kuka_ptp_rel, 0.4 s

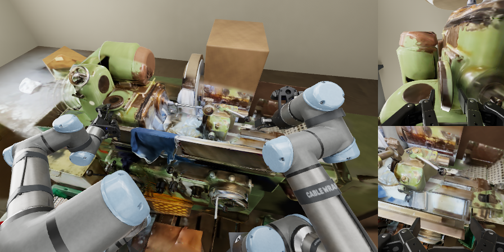R joints -72 -54 -112 -78 82 15, 375 -361 579, 46 1 -89, 2 -100 0, 88. L joints -50 -74 -120 -173 -50 -85, 547 365 517, 99 0 -10, -10 0 -99, 45. Camera -111 -34 1114, 68 0 -74, 1 -100 1

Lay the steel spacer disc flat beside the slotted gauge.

L: PTP_REL {A1 -0.32, A2 -0.50, A3 0.38, A4 0.04, A5 -0.29, A6 -0.02}
L: GRIP(4.0)
